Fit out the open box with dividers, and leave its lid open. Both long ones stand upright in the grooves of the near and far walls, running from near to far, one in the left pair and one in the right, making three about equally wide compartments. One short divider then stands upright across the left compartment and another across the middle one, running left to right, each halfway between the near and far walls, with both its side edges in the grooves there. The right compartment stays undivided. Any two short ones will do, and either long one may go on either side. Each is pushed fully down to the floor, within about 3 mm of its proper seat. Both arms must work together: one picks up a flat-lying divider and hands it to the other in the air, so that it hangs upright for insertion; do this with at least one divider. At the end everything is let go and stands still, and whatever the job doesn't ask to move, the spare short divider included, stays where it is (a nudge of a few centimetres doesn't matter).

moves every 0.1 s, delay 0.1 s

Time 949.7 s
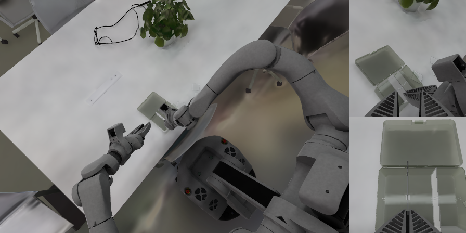C573 R491758319475594523564499577001e576637344 L472711302531569566587452508031e482627179

hold
R500502500
R500504499
R500505499
R500504500
R500504501
R500504501
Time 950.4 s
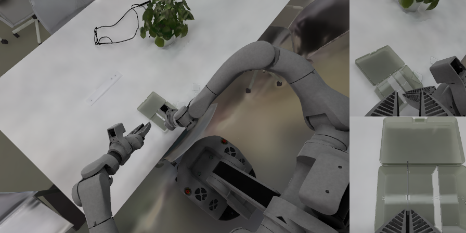C573 R492760319475594522564499577001e576638343 L472711302531569566587452508031e482627179

R500502500
hold
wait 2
R499505500
R499509500
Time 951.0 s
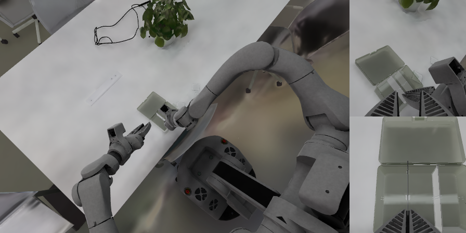C573 R491761319475594522564499577001e576639343 L472710302531569566587452508031e482627179

R500508500
R500506500
R500506501
R500506501
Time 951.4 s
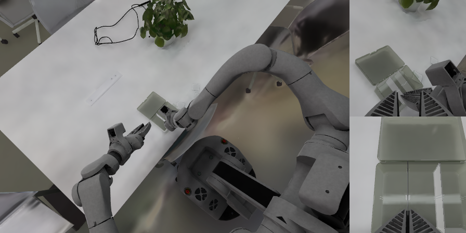C573 R492764319475594522564499577001e575641343 L472710302531569566587452508031e482627179

R499505500
R499505500
R500505500
R500504500
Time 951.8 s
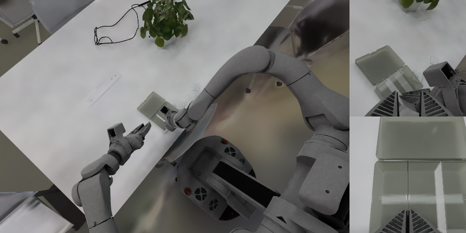C573 R491766319475594522564499577001e575642343 L472710302531569566587452508031e482627179

hold
hold
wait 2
R500501500500500500514
R500501500500500500513
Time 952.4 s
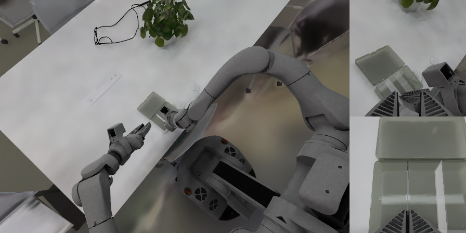C573 R491766319475594523564499577003e575642342 L472710302531569566587452508031e482627179

R500500501500500500508
hold
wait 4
R501485501
R502470502500499500500
